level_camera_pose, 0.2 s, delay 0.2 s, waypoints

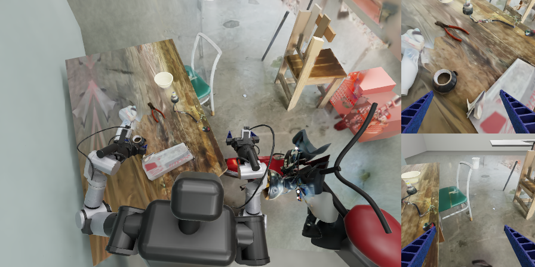R 227 994 640, -8 25 96, 100 0 9, 103. L -319 1015 575, 26 62 74, 95 -2 -32, 103. Camera 1185, 1 85 53, 100 -2 0
R557749410492525596600500509103 L420754394526562574595498468103

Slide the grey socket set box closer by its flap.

L428757395518567572598495480090
